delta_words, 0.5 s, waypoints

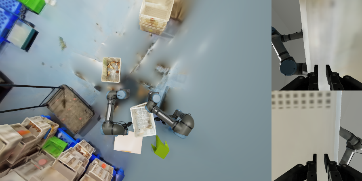R 244 1285 -490, -99 0 -16, 0 -100 0, 20. L -108 1287 -550, 91 0 41, 0 100 0, 20. Camera 1641, -4 100 -1, 100 4 0

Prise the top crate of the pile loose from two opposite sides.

R right 2 down 11 near 24 cw 8 close 1 L left 4 down 10 away 24 cw 8 close 1
